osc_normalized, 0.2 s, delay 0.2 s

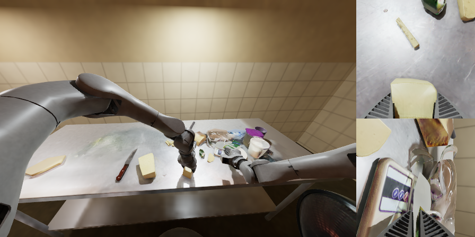R 601 -363 50, 88 -9 -46, 46 -5 89, 8. L 456 -59 44, 23 -13 -96, -50 -87 0, 56. Base. Camera 47 24 658, 86 -3 -50, -3 -100 0

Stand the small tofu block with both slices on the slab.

[-0.074, 0.007, 0.079, -0.017, -0.119, 0.035, 1.00, -0.008, -0.004, 0.060, 0.000, 0.000, 0.000, 0.10, 0.000, 0.000, 0.000]
